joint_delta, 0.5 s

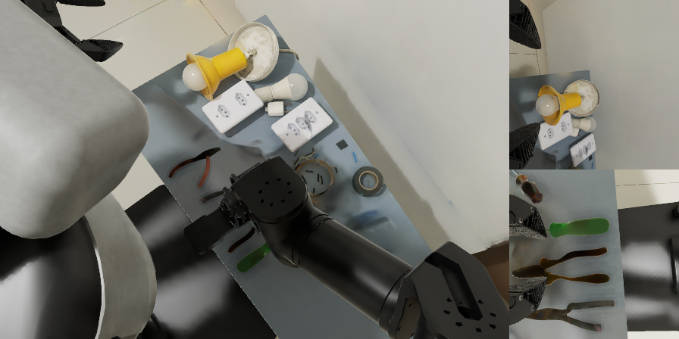R joints -85 -30 126 -121 25 14 61, 272 -66 56, 4 -1 -100, 7 100 -1, 51. L joints 56 6 50 -160 28 50 -33, 264 352 244, 78 -18 -59, -23 -97 0, 92. Camera 151 -201 971, 18 24 -95, 79 -61 0

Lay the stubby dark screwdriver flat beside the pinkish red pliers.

R531254405484338558467501
